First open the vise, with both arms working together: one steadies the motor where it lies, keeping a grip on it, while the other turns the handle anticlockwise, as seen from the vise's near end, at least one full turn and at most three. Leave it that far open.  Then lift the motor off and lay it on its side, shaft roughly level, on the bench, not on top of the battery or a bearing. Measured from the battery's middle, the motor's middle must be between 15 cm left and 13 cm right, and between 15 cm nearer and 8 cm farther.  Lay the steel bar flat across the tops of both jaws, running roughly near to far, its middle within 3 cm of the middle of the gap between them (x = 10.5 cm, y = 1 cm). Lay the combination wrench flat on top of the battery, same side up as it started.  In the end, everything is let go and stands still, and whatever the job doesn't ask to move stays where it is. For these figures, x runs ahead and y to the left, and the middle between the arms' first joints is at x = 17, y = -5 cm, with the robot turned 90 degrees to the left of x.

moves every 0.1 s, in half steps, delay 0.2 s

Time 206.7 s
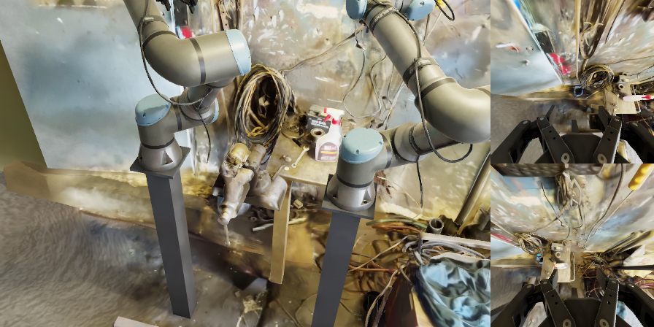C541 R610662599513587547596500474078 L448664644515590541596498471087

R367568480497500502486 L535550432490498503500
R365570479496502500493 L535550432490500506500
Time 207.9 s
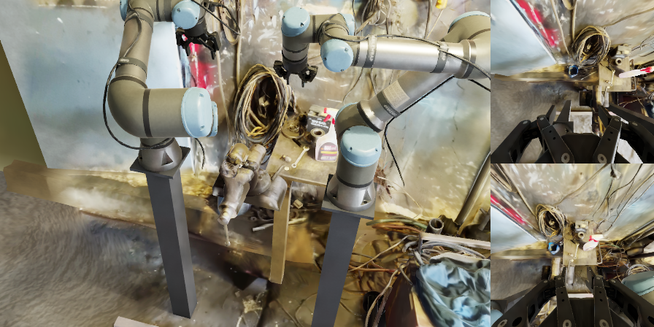C541 R543698579513587547596501473043 L467690608508597524596499473087

R422554385519500494500 L533548436491500505500
R427554378521500493500 L531550437493500504500
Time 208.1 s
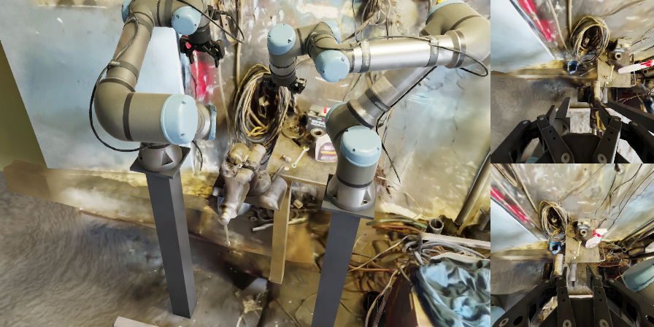C541 R535703570514585551596500473041 L470695602507598520596499472087

R432552370524500494500 L530548440492500502500
R432552370524500494500 L530548440490500503500
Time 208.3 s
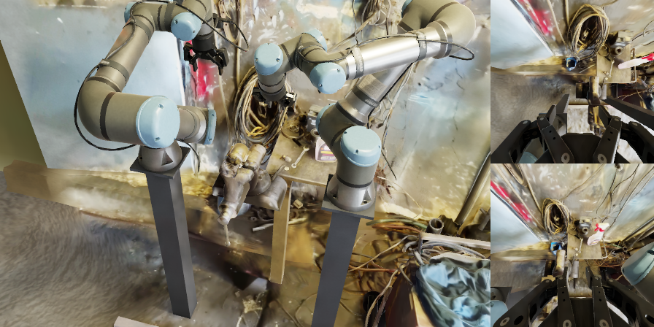C541 R528708560516581556596500473040 L473699596505598518596500472087

R433554372524500494500 L531548441490500503500
R433556375524500494500 L531548441493500504500
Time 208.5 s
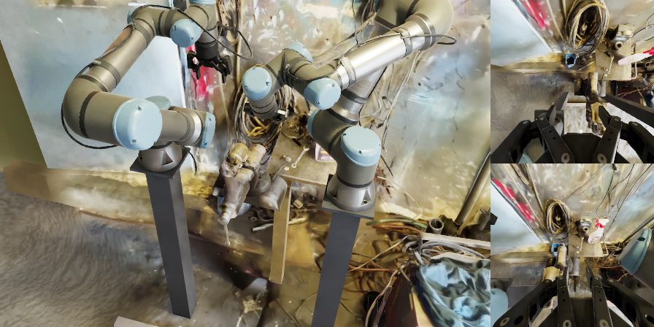C541 R522713548518577562596500473040 L476703590505599515596500472087

R436566385524500494500 L530548442494500501500
R435572392526500493500 L530548442492502502500
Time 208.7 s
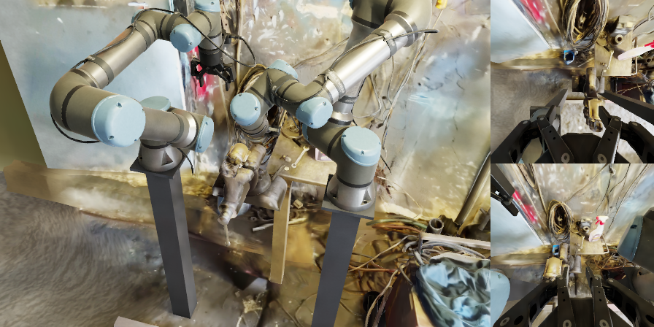C541 R516718537519571567596500473040 L479708585504599512596500472087

R439584406527502492500 L530548442492502502500
R438588413527502492500 L531548441492502502500
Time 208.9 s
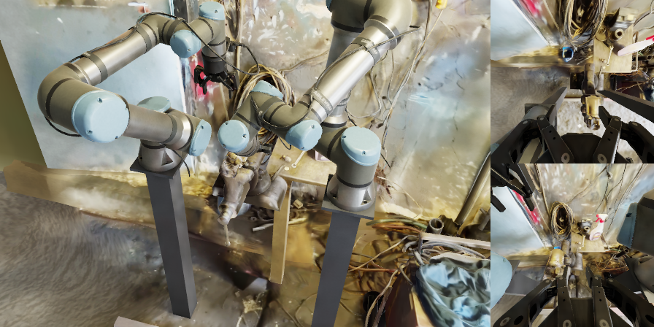C541 R510724526521565573596500473040 L481712580503599510596500472087

R441600427529502491500 L530548442494500501500
R442606434529500491500 L531548444492500502500
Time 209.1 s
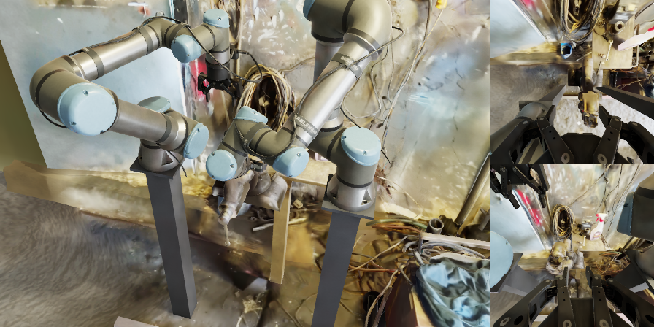C541 R504731518523558578596500472040 L484716574502600508596500472087

R444618449532500491500 L530548447493500504500
R445624455532500491500 L528550448493500504500
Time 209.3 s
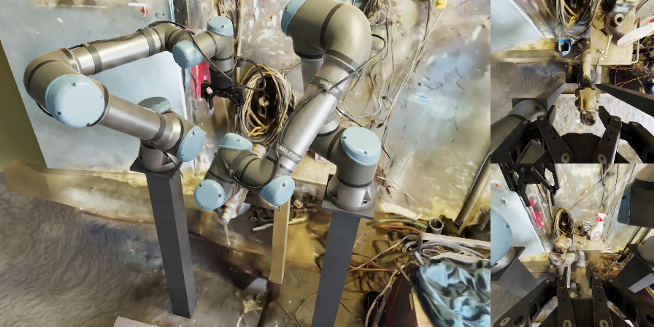C541 R499740511525550583596500471040 L487720569502600506596500471087

R450634473532502491500 L525550454
R455638481531502490500 L522552458496500500500
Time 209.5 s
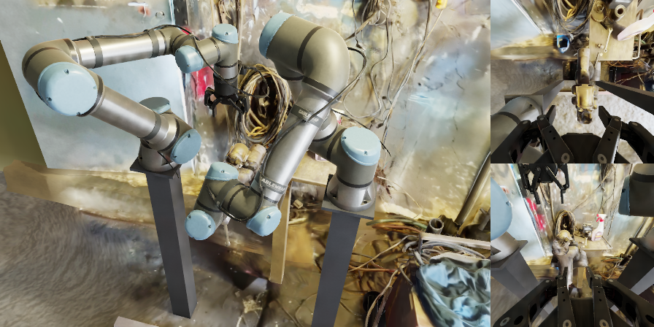C541 R494751507526541587596500471040 L490725564501600504596500471087

R462634494529502491500 L518548467
R465630494529502491500 L516546471496500500500
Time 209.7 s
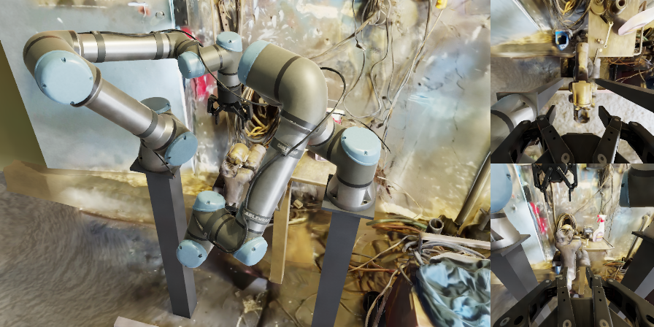C541 R489763504528532591596500471040 L492729560500600502596500472087

R472616499526502493500 L513540479
R475608500524502494500 L511538483
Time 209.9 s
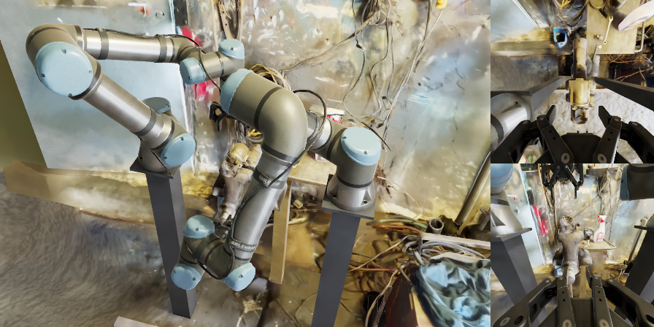C541 R486775503529522593595500470040 L493734557501600501596500471087

R481590504519502494500 L508534489
R483582503518502495500 L506532490
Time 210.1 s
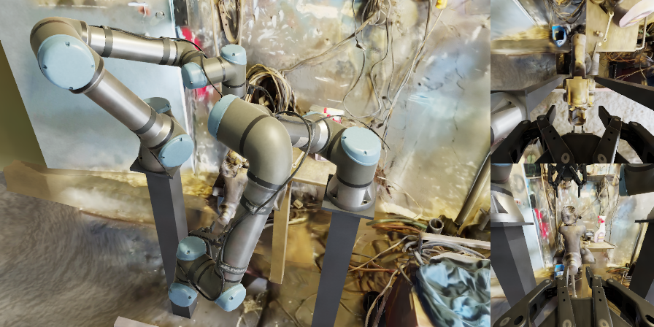C541 R483786503530514594595500470040 L495737556501600500596500471087

R490572508515502494500 L503520494
R494572510513502495500 L503508496
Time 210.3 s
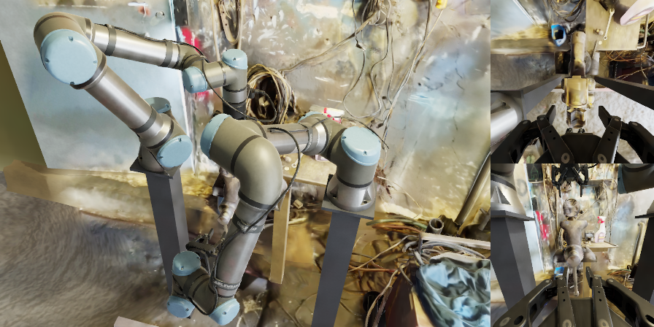C541 R482794503531508595595500469040 L495740555501600500596500471087

R498546508508500498500
R497522504
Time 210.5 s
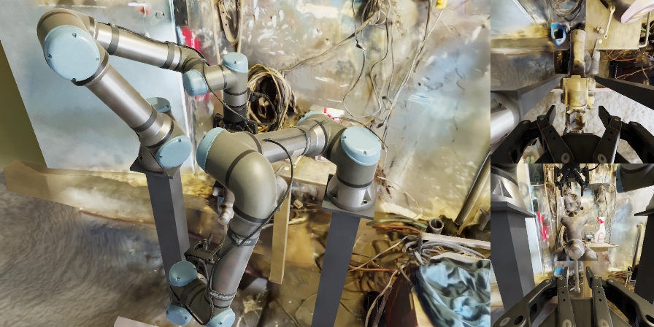C541 R481800503532503595595500468040 L496742554500600500596500471087

hold
hold
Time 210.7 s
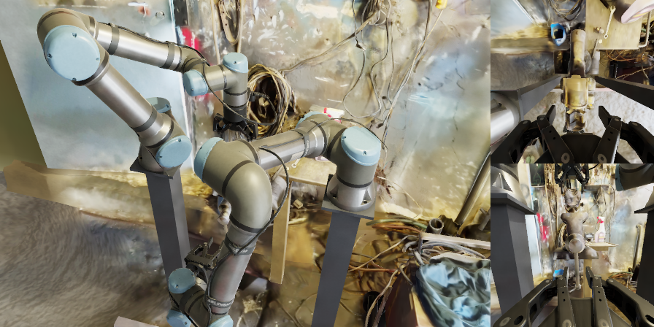C541 R481805504532500595595500468040 L496742554500600500596500471087

hold
R505500509 L499520498499500503500
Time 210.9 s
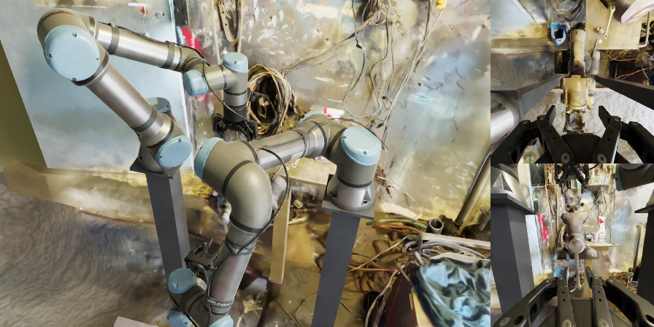C541 R480805504532500595595500468040 L496742554500600500596500471087

R509500520 L498540497500500504500
R514498533500500500495 L497562495501502506500
R512496539500500500495 L496568497
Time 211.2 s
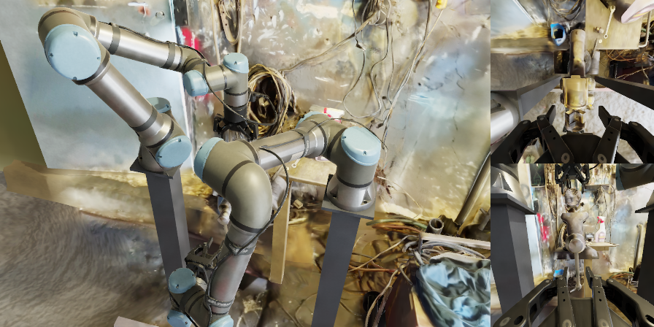C541 R481805505531500595595500469040 L496744554500600500596500472087

R514496542500500500492 L496566497502500503500
R515496544 L496558500
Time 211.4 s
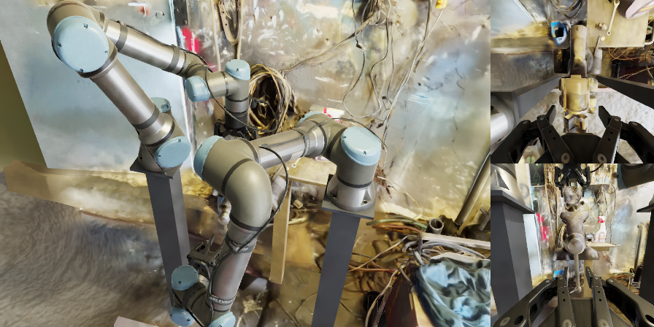C541 R482805508531500595595500469037 L496749553498600500596502471087

R515496544500500500495 L497544499
R514498542 L496536500
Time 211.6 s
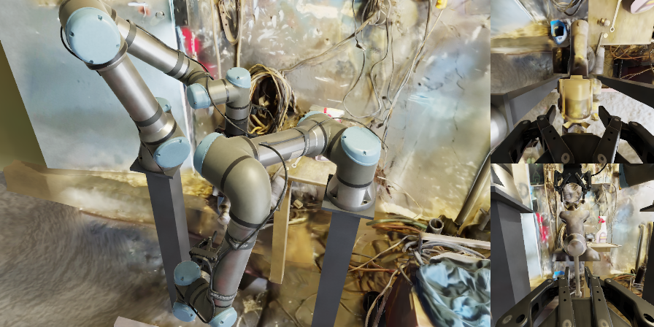C541 R484805512531500595595500469033 L496755553497600501596503471087

R512498539 L498518501
R511498537 L498508501
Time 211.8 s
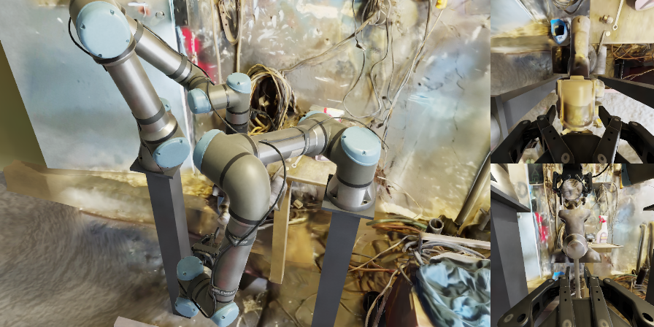C541 R485804516531500595595500469030 L496759553497600501596503471087

R509498532 L498500501500500500491
R507498526 L498500501500500500491
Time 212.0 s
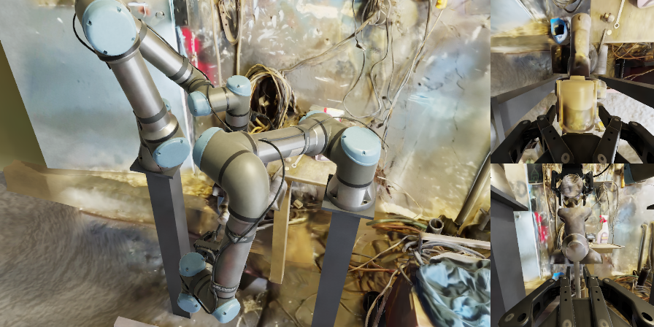C541 R486804519531500595595500469029 L495761553497600501596503471087

R503498514498502501491 L498496501500500500460
R501498506498502501491 L498496501500500500460
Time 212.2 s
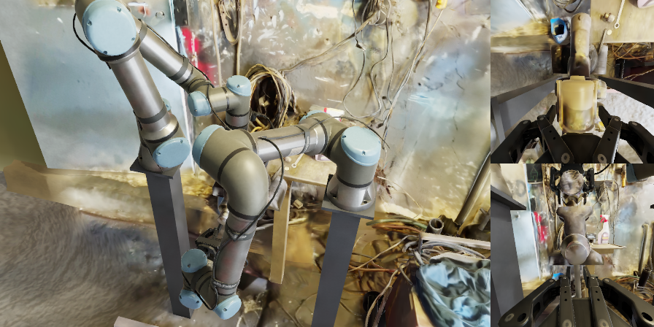C541 R487804522531500595595500469029 L495760553497600501596503471083

R500498500500500500492 L500496500500500500460
L504496503500500500460
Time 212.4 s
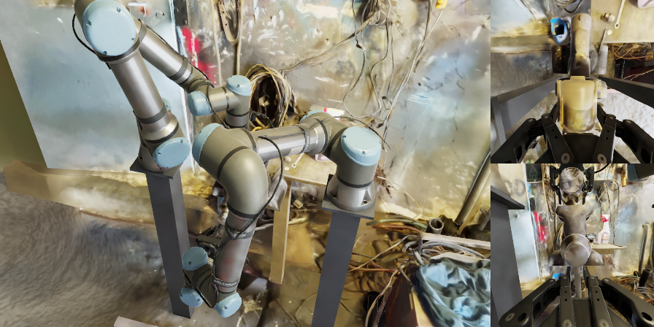C541 R488804523531500595595500469024 L495760553497600501596503471076

L503498501500500500460
L504498503500500500460
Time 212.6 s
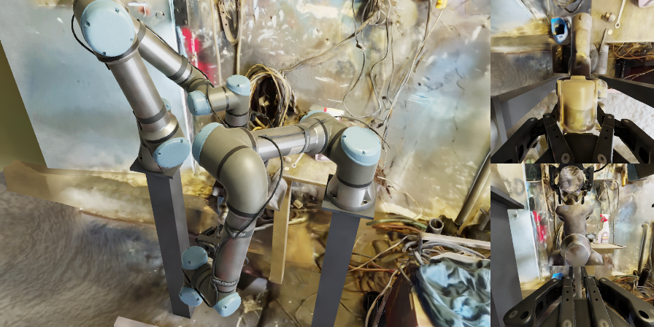C541 R488804523532500595595500468020 L495760553496600501596504471074

L503498501
hold
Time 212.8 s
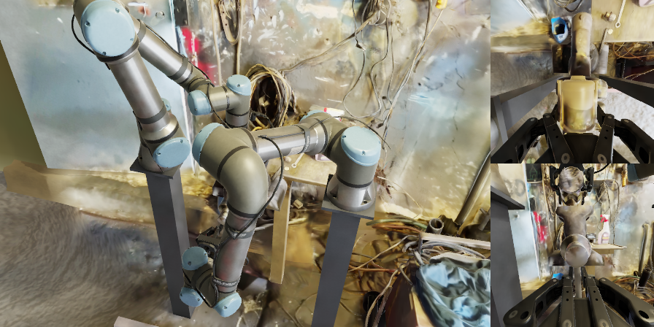C541 R488804523531500595595500469020 L495760553496600501596504471074

hold
R506500499494500485500
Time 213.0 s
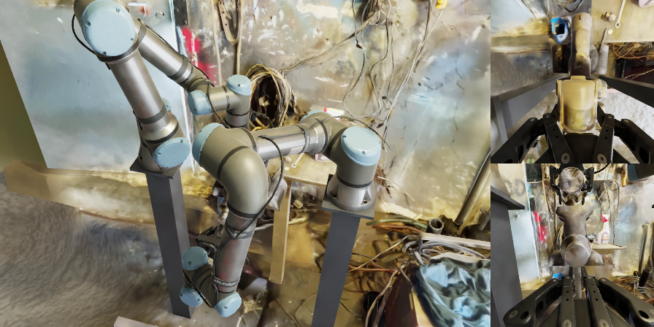C541 R488804523531500595595500469020 L495760553496600501596504471074

R511500496490500469500
R523494492479500438500
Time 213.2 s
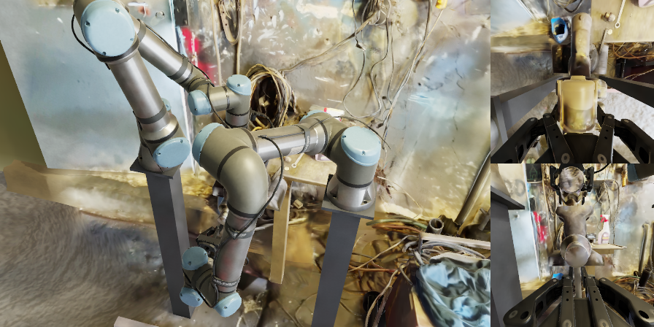C541 R488804523531500595595499469020 L495760553496600501596504471074

R527488487474500421500
R535478485465502396500
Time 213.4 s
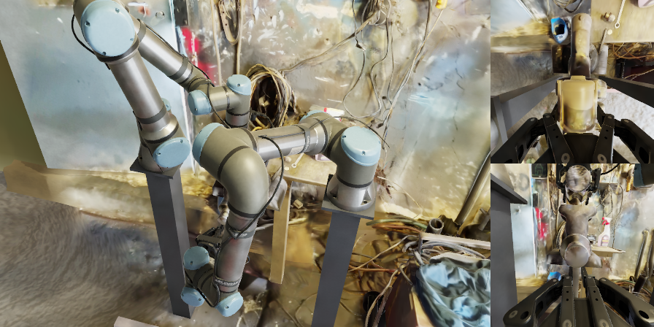C541 R489804523531500595594487469020 L495760553496600501596504471074

R537470484461502384500
R532460487458502375500
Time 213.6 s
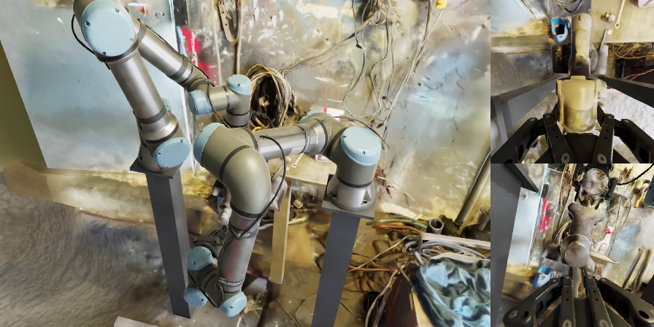C541 R492803522531500595587459472021 L495760553496600501596504471074

R525454488458500375500
R512450493458500375500
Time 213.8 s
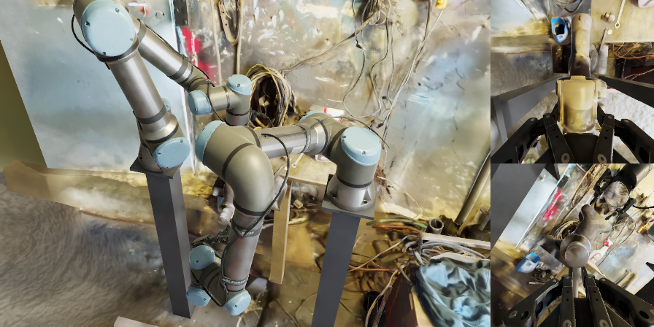C541 R495800521532500595565427478021 L495760553496600501596504471074

R506446494458498375500
R493448499458500375500
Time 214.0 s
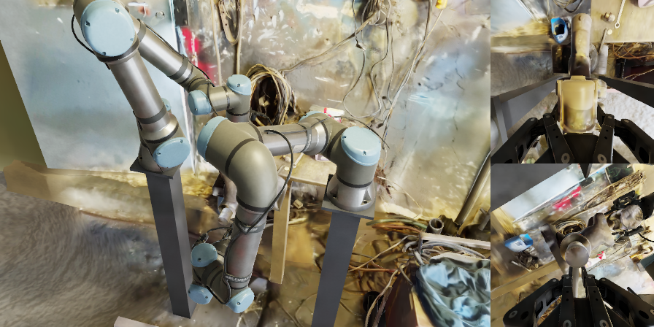C541 R497796520532500595531405490021 L495760553496600501596504471074

R486448503459500376500
R474454507460500376500
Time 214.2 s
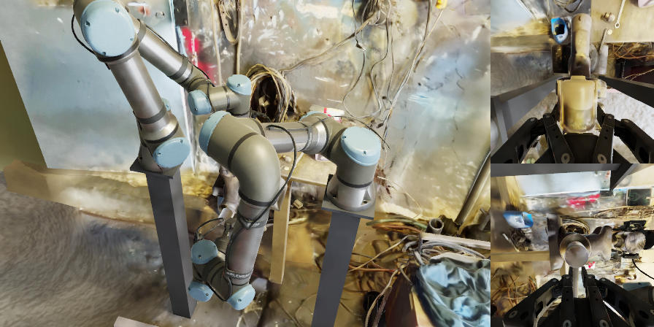C541 R497792520532500595491400503021 L495760553496600501596504471074

R466458510459500376500
R458470512458500375500
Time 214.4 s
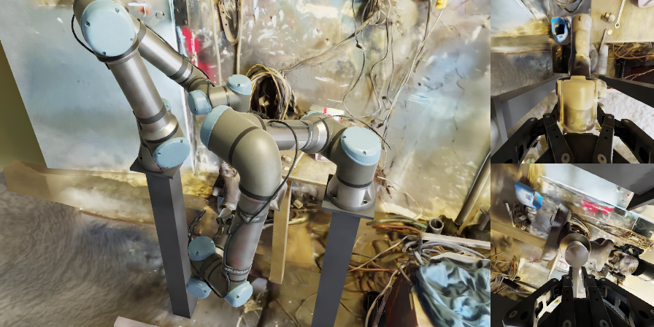C541 R496787520532500595454413515021 L495760553496600501596504471074

R452476513458500375500
R450490514458498375500
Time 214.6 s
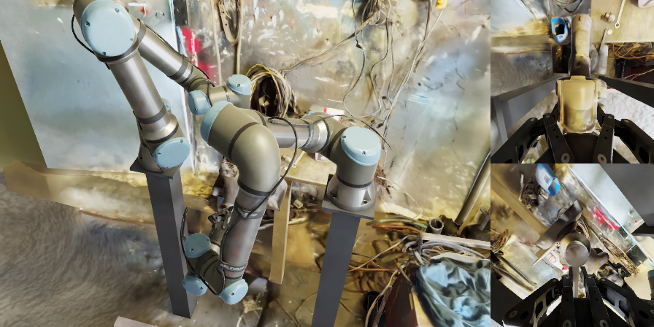C541 R493784521532500595424440525021 L495760553496600501596504471074

R448498513458500375500
R450512514458500375500
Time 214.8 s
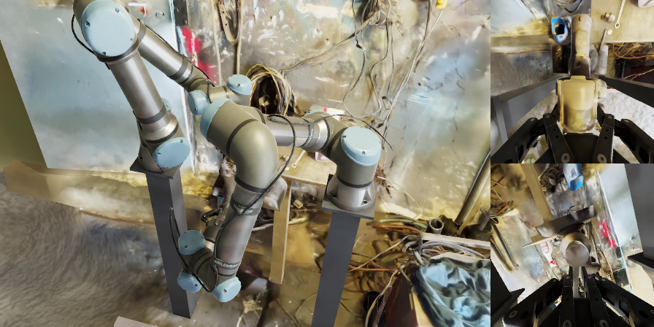C541 R489782523532500595408478531021 L495760553496600501596504471074

R452520513459500376500
R461532512459498376500
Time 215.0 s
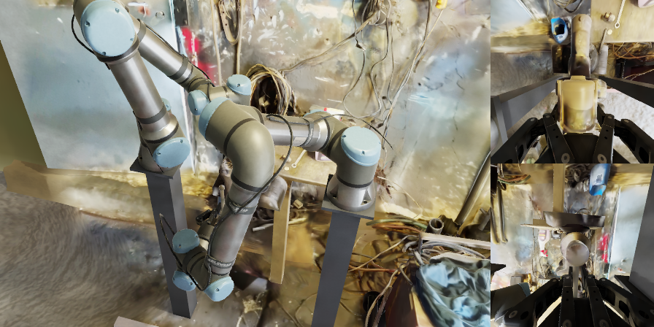C541 R484782524532500595407519531021 L495760553496600501596504471074

R465540511459500376500
R474548507458500375500
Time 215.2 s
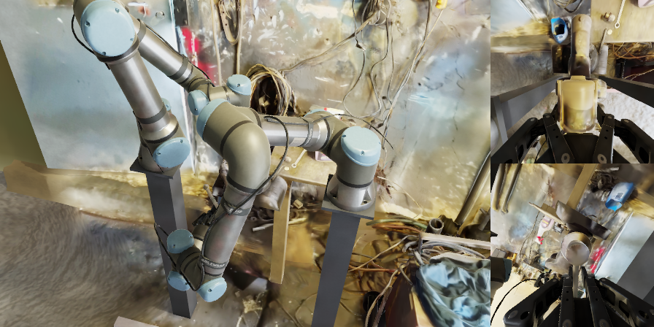C541 R480784525532500595422557526021 L495760553496600501596504471074

R482550505458500375500
R496552500458498375500
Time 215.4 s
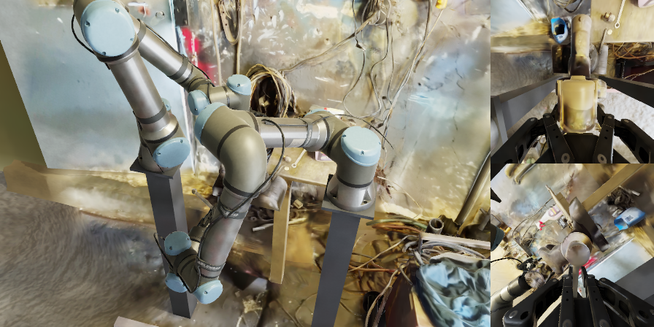C541 R478787526532500595451586516021 L495760553496600501596504471074

R503552498458500375500
R515550494459500376500
